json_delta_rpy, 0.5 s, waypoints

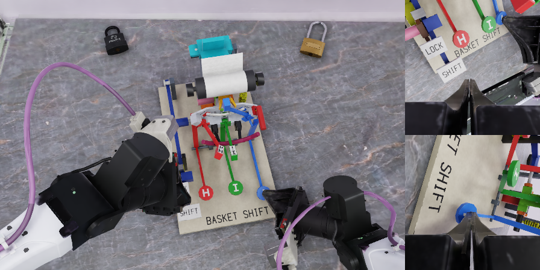R 241 -121 51, 29 82 -49, 40 36 84, 0. L 209 46 170, 42 -49 -77, -19 -87 45, 0. Camera 5 6 868, 42 1 -91, 0 -100 -1

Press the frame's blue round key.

{"right": {"position": {"x": -0.8, "y": -0.9, "z": -8.0}, "rotation": {"roll": 0.0, "pitch": -0.2, "yaw": -0.3}}}
